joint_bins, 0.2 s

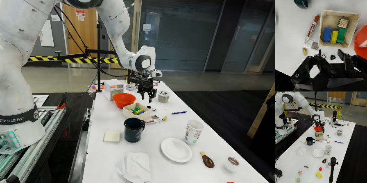R joints 12 32 13 -112 -17 149 -3, 582 265 120, 10 0 -100, -64 76 -7, 54. Camera 355 -509 531, 18 90 -40, 98 -16 9

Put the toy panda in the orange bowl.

119 144 138 155 136 110 104 166
